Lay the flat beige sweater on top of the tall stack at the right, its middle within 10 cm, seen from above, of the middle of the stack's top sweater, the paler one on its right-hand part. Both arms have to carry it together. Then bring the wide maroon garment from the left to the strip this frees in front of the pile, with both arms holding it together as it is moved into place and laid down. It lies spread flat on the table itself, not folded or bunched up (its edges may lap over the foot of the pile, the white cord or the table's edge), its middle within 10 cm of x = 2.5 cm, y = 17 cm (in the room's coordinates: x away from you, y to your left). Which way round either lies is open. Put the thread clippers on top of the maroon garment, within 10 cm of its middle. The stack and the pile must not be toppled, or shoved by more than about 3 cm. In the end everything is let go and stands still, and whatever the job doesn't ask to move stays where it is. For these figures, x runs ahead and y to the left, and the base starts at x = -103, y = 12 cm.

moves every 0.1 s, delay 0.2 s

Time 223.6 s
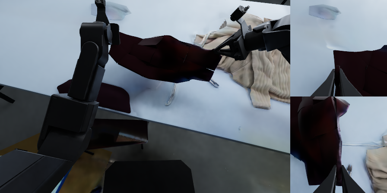C559 R565579347447571546563497577009e631557260 L465579372500555583600501500009e436593272

R512510498496503500491 L509504495
R509510498497503500491 L506505496
R509510498497502500491 L506505496
R508510498497502500491 L505505496
R509510498497503500491 L506504497
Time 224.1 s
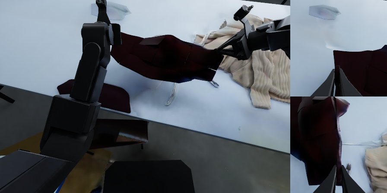C559 R566579347447572546564497577009e632556259 L466580371500555583600500500009e438593271

R507508499497502500491 L504502499
R504504499 L502501500
R502501501
hold
hold
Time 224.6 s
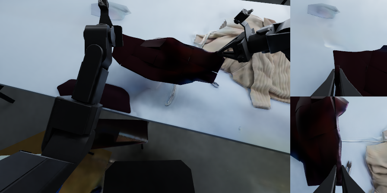C559 R568582347448573545565499576009e632556259 L468581371501556583600500499009e439594270

B497497500
B495493500
B493488501
B492484501
B491482501
B490481501
B490481501
B490481501
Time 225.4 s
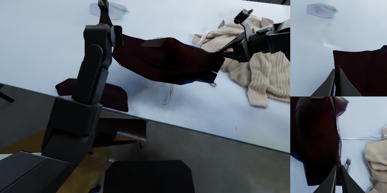C559 R568582347448573545565500576009e632556259 L468580371501555583600500499009e438594271

B490481501
B490482501
B490482501
B490482501
B490481501
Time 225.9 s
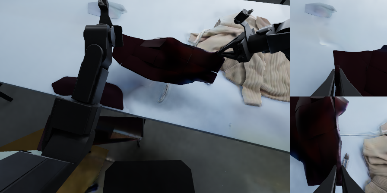C559 R568582347448573545565500576009e632556259 L468580371501555583600500499009e438594271

B490481501
B491481501
B491481501
B491481501
B490481501
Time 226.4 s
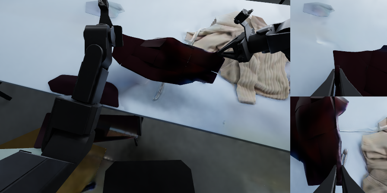C559 R568582347448573545565500576009e632556259 L468580371501555583600500499009e438594271

B490481501
B490481501
B490481501
B490482501
B490482502
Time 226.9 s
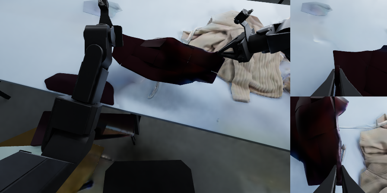C559 R568582347448573545565500576009e632556259 L468580371501555583600500499009e438594271

B490482501
B490481501
B490481501
B490481501
B490481501
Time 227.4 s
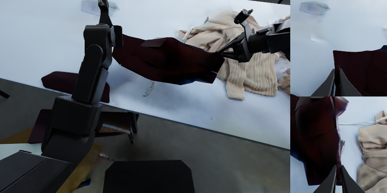C559 R568582347448573545565500576009e632556259 L468580371501555583600500499009e438594271

B490481501
B491481501
B491481501
B491481501
B490482501
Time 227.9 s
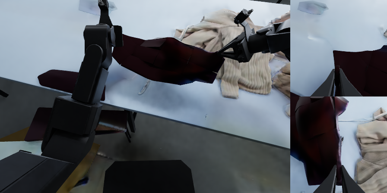C559 R568582347448573545565500576009e632556259 L468580371501555583600500499009e438594271

B490482501
B490482501
B490481502
B490481501
B490481501
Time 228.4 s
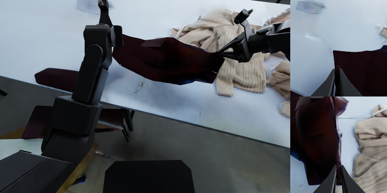C559 R568582347448573545565500576009e632556259 L468580371501555583600500499009e438594271

B490481501
B490481501
B490481501
B490481501
B490481501
